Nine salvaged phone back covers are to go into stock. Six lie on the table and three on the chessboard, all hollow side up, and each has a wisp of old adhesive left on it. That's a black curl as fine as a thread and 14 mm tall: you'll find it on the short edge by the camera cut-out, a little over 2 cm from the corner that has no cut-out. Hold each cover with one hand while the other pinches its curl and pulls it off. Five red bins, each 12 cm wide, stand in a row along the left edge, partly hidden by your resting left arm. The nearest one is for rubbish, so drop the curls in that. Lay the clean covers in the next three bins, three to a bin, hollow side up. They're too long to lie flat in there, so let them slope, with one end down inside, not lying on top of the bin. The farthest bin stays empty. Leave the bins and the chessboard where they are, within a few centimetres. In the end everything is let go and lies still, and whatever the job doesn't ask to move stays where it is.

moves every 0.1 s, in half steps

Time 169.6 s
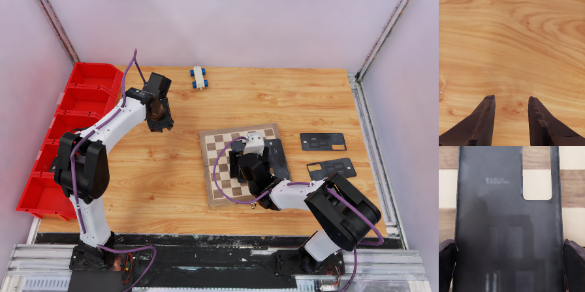C561 R525738371488548587599500513076 L458725394504589545598487517023

R531574452471496478494 L588484494516564499500
R531574452470496479504 L588486494516564499500
R531574452470496479500 L589488496516566499500
R531574452470496479500 L592490499516566499500
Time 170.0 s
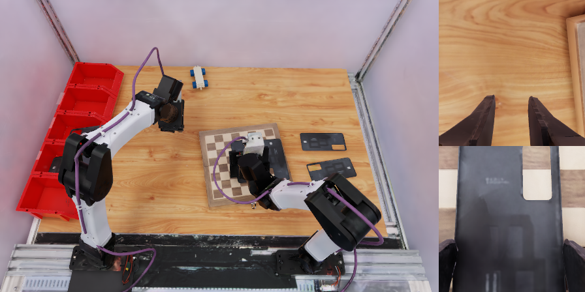C561 R525738371489548587599500513076 L468724392516587546599487490023

R533574453471496478500 L595492502517566498500
R531574452471496478500 L596492503517566498500
R531574452471496478500 L596490500517566498500
R531574452470496479500 L598486502517566498500
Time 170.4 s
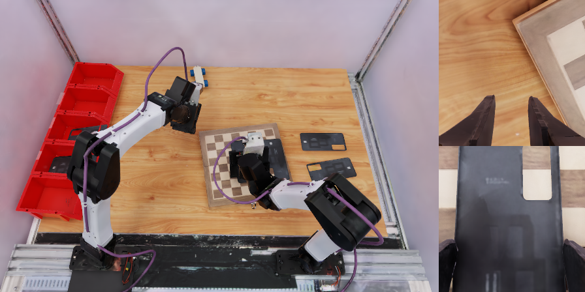C561 R525738371489548587599500513076 L480725392528586543592488463023

R533574453470496479500 L598486499516566496500
R533574453470496479500 L596488498516566496500
R531574452470496479500 L595490493516566496500
R531574452470496479500 L594494492514568498500
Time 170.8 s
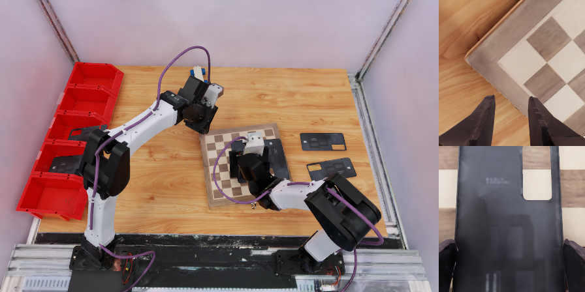C561 R525738371489548587599500513076 L492725392540583538579491439023

R531574452470496479500 L594494489514568498500
R531574452471496478500 L591498486514568498500
R531574452471496478500 L587504479510568499500
R533574453471496478500 L583512475510568499500
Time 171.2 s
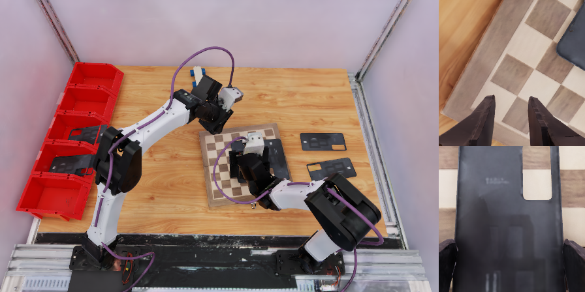C561 R525738371489548587599500513076 L503725393549581531559495419023

R533574453470496479500 L579514476510566499500
R533574453470496479500 L557512474507552499500
R531574452470496479500 L550512475506548497500
R531574452470496479500 L545510477506544497500
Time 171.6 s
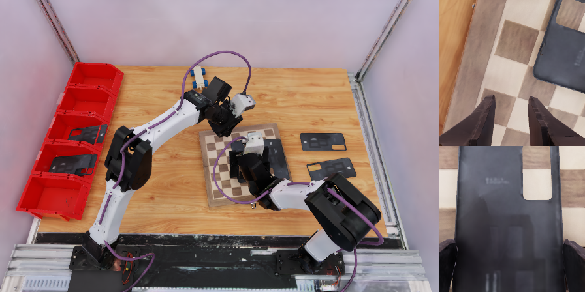C561 R525738371489548587599500513076 L510728392554581522541498409023

R531574452470496479500 L545508480506542497500
R531574452471496478500 L543510479506538497500
R533574453471496478500 L535506476503530497500
R531574452471496478500 L532504476502528496500
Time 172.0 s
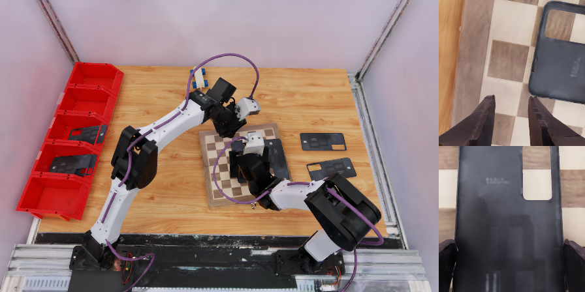C561 R525738371489548587599500513076 L514731392556581517529500404023

R533574453470496479500 L532502478502526496500
R531574452470496479500 L535504481502526496500
R531574452470496479500 L533508480502526496500
R531574452470496479500 L530510477500526497500
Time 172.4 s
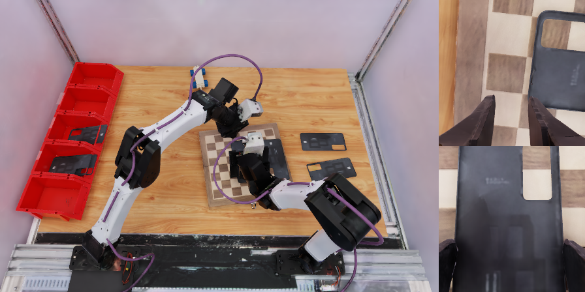C561 R525738371489548587599500513076 L516732392557581514523501403023

R531574452470496479500 L526504475500522497500
R531574452471496478500 L523498478502518496500
R533574453471496478500 L521494478500514494500
R533574453471496478500 L519492479500514494500
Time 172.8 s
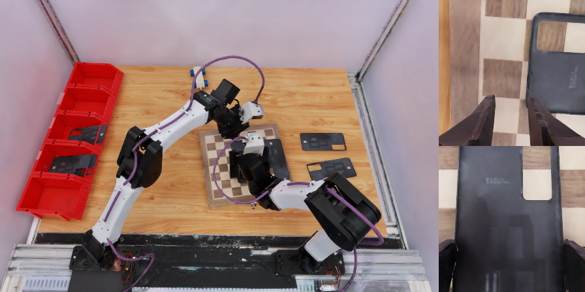C561 R525738371489548587599500513076 L516733392557581513520501402023

R533574453470496479500 L519492479500512494500
R531574452470496479500 L519492479499512496500
R531574452470496479500 L516494482499510496500
R531574452470496479500 L512494486500508497500
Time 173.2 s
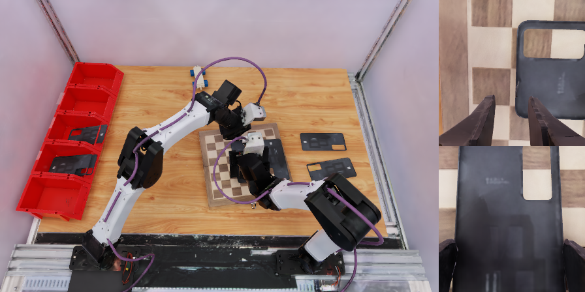C561 R525738371489548587599500513076 L519733390559580510515501401023

R533574453471496478500 L503496494
R533574453471496478500 L500496500
R531574452471496478500 L497496503
R531574452470496479500 L497496503
